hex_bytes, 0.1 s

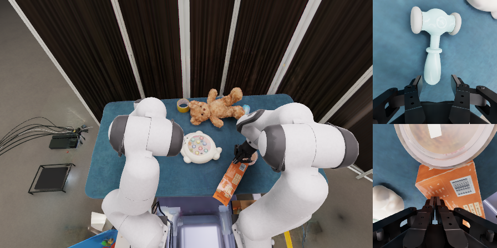R 250 1031 445, -46 85 -26, 49 0 -87, 3. L -218 1051 541, 11 93 -35, 60 -34 -72, 46. Camera 1102, -2 83 56, 100 3 0

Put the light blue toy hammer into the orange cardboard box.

800800800800800800F7C800800800800800800742
